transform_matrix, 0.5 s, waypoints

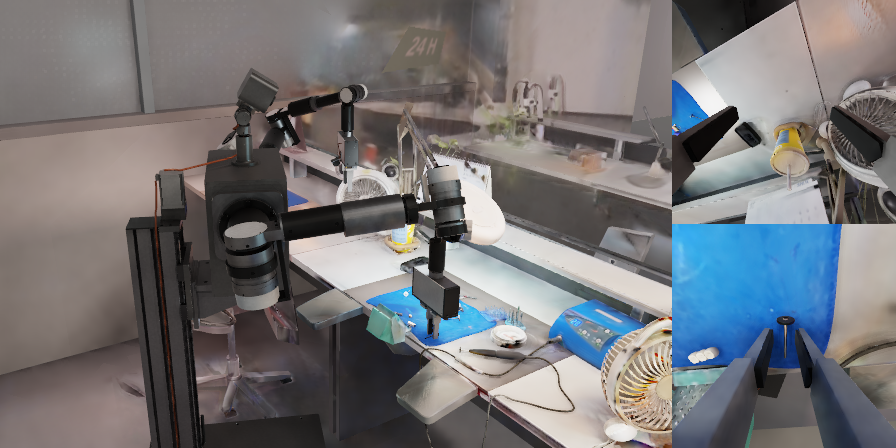R 530 -91 19, 0 0 -100, 27 -96 0, 18. L 403 496 259, 1 0 -100, 0 100 0, 82. Base. Camera 54 -1516 861, 14 93 -34, 99 -15 0
right matrix: 0.962 0.273 0.002 0.530 0.273 -0.962 0.003 -0.091 0.002 -0.003 -1.000 0.019; gripper: 0.018
left matrix: -1.000 0.002 0.008 0.403 0.002 1.000 0.003 0.496 -0.008 0.003 -1.000 0.259; gripper: 0.082
base: 0.000 0.000 0.000

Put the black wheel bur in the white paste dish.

right matrix: 0.962 0.273 0.004 0.532 0.273 -0.962 0.009 -0.091 0.006 -0.008 -1.000 0.018; gripper: 0.019
